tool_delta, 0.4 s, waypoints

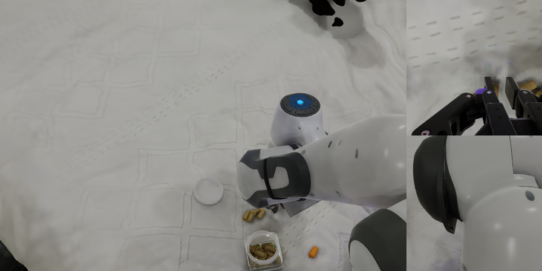R 170 981 564, 1 100 0, -86 1 -50, 20. Camera 1011, 0 79 61, 100 0 0

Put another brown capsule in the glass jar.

R492499507499499500501
